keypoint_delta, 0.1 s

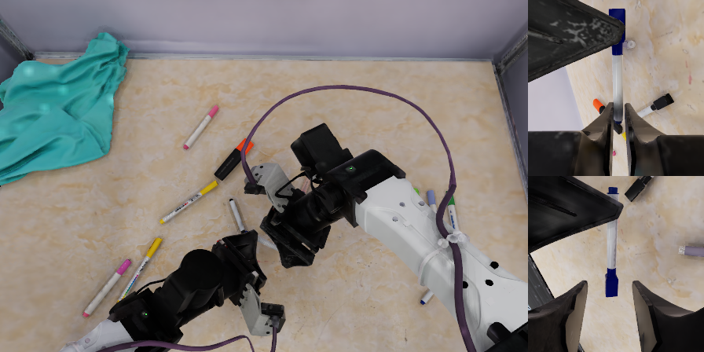R 41 655 116, -54 82 -18, 37 42 82, 48. L -24 665 131, 69 54 48, -26 81 -52, 8. Camera 747, 0 93 36, 100 1 0

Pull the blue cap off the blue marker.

R502510497499498496505503501 L500500500502493505498507496
